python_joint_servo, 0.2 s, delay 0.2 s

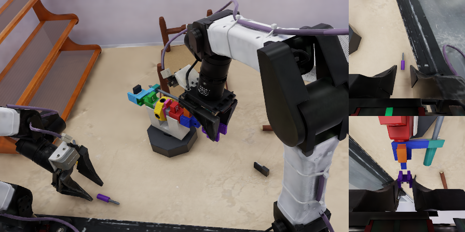R joints 31 96 78 -69 -14 -26, 225 -134 128, -9 23 -97, 84 -51 -20, 38. L joints -9 73 26 -54 59 103, 99 157 50, -26 -83 -49, -96 28 3, 40. Camera -250 -196 701, 65 21 -73, 14 -98 -16
right.servo_j([0.550, 1.669, 1.369, -1.206, -0.237, -0.451])
right.gripper.move(0.038)
left.servo_j([-0.155, 1.272, 0.450, -0.951, 1.034, 1.793])
left.gripper.move(0.040)

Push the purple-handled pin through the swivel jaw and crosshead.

right.gripper.move(0.024)
left.servo_j([-0.151, 1.320, 0.413, -0.849, 1.030, 1.780])
left.gripper.move(0.035)
